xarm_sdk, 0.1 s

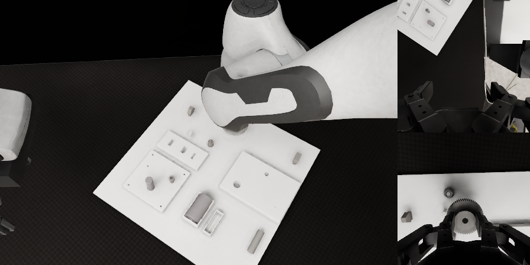R 597 -90 77, 3 -1 -100, -58 -81 0, 31. L 327 246 321, 0 -1 -100, -100 0 0, 85. Camera 156 5 771, 50 -1 -87, -2 -100 0
right.set_servo_cartesian([597.2, -90.5, 76.9, -179.8, -1.6, -35.7])
right.set_gripper_position(309)
left.set_servo_cartesian([327.0, 245.7, 321.5, 179.7, -0.8, -89.9])
left.set_gripper_position(850)

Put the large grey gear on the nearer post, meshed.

right.set_servo_cartesian([611.4, -69.0, 77.7, -180.1, 0.1, -36.2])
right.set_gripper_position(1)
